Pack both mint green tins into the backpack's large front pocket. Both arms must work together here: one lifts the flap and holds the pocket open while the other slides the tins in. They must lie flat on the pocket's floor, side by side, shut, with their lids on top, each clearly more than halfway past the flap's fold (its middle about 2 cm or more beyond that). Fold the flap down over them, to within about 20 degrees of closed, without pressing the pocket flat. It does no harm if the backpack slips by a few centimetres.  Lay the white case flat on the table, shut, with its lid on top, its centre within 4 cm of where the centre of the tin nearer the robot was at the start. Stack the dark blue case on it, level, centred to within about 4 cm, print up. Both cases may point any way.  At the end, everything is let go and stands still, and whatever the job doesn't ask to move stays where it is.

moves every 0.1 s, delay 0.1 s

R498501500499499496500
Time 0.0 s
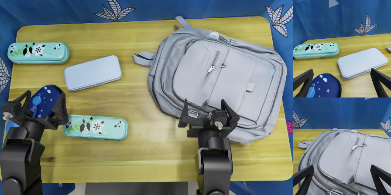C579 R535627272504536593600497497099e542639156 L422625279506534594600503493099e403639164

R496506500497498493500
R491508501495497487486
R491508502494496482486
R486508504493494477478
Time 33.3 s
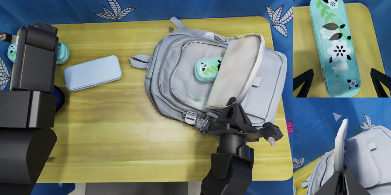C579 R551615271521520596586542472005e543639157 L403650323459586530522478595099e419600241

L503522502498499497500
L503513502
L501510499
L500504499
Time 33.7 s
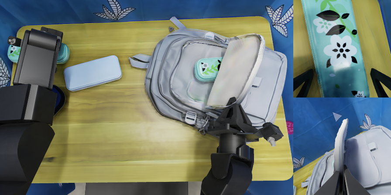C579 R551615271521520596586542472005e543639157 L404656324460587529522478595099e419598242

hold
L498498501499499499490
L498498501500499500490
L499498501500500499494
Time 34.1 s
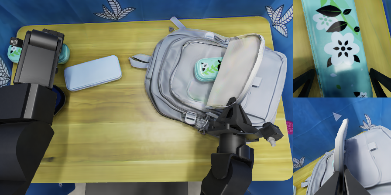C579 R551615271521520596586542472005e543639157 L405657324461588528521479595092e419597242

L498498500
L496497501
L497498502
L498500500500500501460
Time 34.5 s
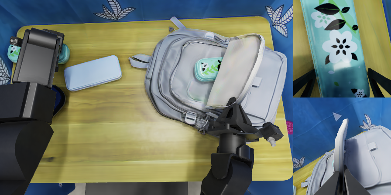C579 R551615271521520596586542472005e543639157 L405656324462588528521478595088e419597243

L498500499499500500460
L499500499499500500460
L498500500500500501460
L498501499500500501460
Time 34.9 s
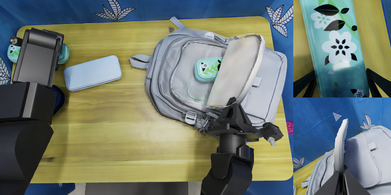C579 R551615271521520596586542472005e543639157 L405656324462588528521479595082e419597243

L500495499
L501490499
L504466499
L508442499
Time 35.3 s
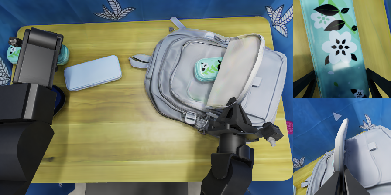C579 R551615271521520596586542472005e543639157 L405655322463590524520482596082e419597242

L506450510507501503490
L502471514507501502490
L503492505
L503496502
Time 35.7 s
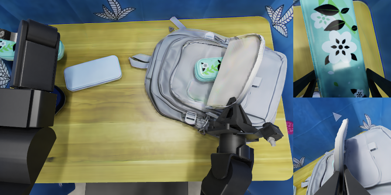C579 R551615271521520596586542472005e543639157 L406642322461588527521480596082e419598242

L503496502
L502496503
L503496503
L501496502
L501498501
hold
